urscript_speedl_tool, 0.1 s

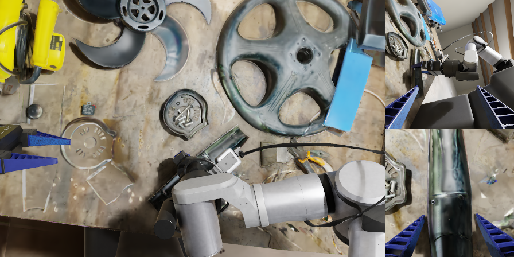R 151 832 -82, 24 94 23, 65 2 -76, 91. L -145 635 -21, 100 -1 -1, -1 -96 -29, 103. Camera 861, 16 99 3, 99 -16 0

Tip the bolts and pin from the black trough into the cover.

speedl(in_tool([0.084, 0.009, -0.189, 0.00, 0.00, 0.00]), a=5) # right
rq_move(30) # right
speedl(in_tool([0.000, 0.000, 0.000, 0.00, 0.00, 0.00]), a=5) # left
rq_move(0) # left
